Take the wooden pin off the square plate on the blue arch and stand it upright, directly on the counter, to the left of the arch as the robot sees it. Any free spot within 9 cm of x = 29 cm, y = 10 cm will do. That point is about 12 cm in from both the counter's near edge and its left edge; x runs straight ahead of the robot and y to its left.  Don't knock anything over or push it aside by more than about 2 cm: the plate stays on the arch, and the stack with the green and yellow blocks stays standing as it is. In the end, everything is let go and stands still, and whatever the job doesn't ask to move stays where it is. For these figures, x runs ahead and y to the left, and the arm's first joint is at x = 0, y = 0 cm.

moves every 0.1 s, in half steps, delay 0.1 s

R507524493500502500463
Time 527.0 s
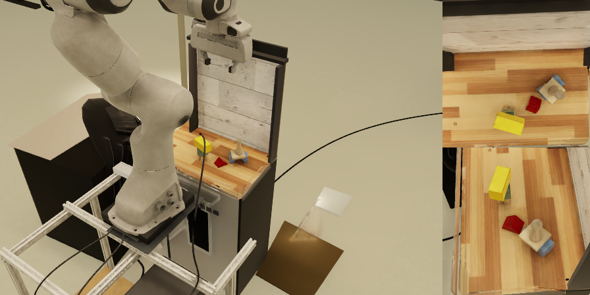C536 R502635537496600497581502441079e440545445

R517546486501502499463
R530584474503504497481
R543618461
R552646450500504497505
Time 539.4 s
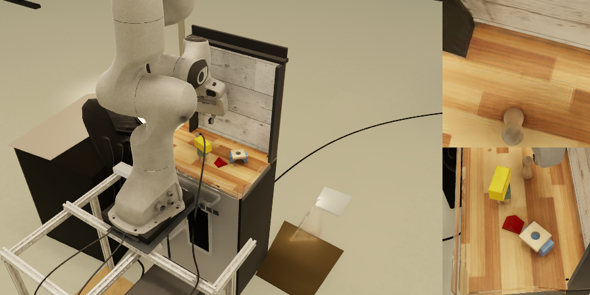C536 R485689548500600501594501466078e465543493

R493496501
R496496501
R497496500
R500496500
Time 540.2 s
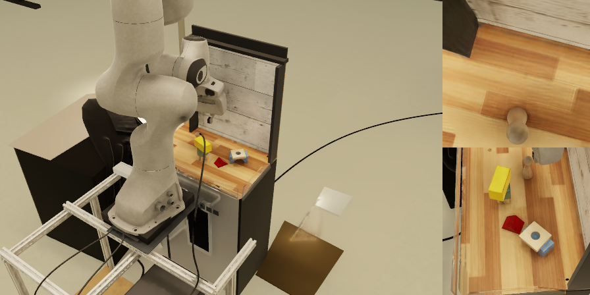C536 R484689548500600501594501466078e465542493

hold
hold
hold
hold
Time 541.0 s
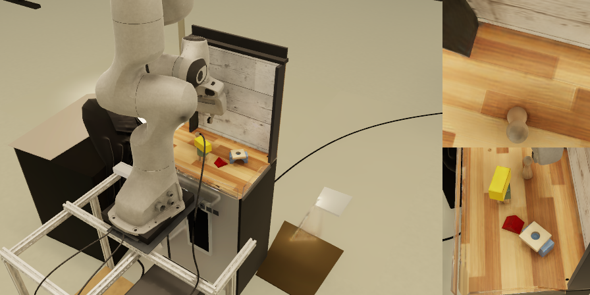C536 R484689548500600501594501466078e465542492

hold
hold
hold
hold
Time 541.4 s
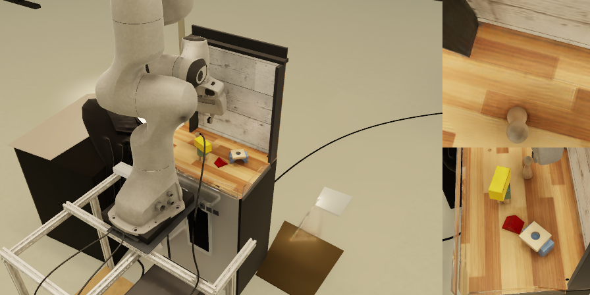C536 R484689548500600501594501466078e465542492

done
